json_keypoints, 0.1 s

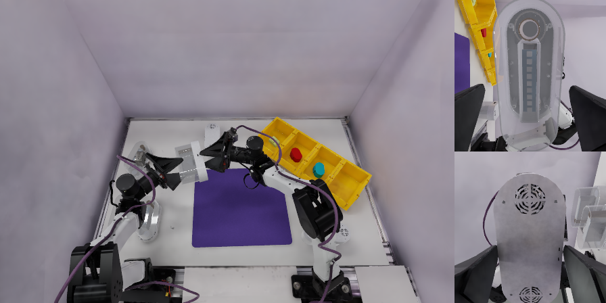R 376 113 240, 16 99 -2, -2 -1 -100, 70. L 335 195 238, 76 -65 -1, 2 0 100, 93. Camera -83 6 989, 55 3 -84, 4 -100 -1
{"right": {"points": [356.8, -5.3, 242.3, 377.1, 113.8, 285.2, 374.9, 112.6, 195.2]}, "left": {"points": [243.2, 273.2, 239.5, 335.7, 195.6, 294.6, 333.6, 195.4, 181.4]}}

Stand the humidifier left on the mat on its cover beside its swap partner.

{"right": {"points": [356.8, -5.3, 242.2, 376.6, 113.5, 265.0, 375.3, 112.9, 215.3]}, "left": {"points": [250.7, 262.9, 242.3, 345.8, 188.1, 297.2, 343.7, 188.7, 183.1]}}
